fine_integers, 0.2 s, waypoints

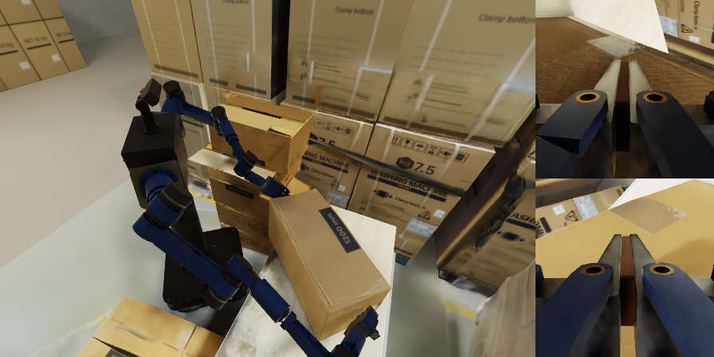R 625 -717 241, 66 42 -62, -65 -8 -75, 0. L 527 -132 241, 76 -9 -64, 65 21 74, 0. Camera 195 -957 1150, 18 73 -66, 97 -24 0
62530,-71730,24086,-18146,13629,-3877,0,52710,-13237,24062,15112,17945,6056,0

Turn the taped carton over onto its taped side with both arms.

61611,-72196,23790,-18119,13641,-3997,0,51733,-13270,23703,14900,17864,6158,0
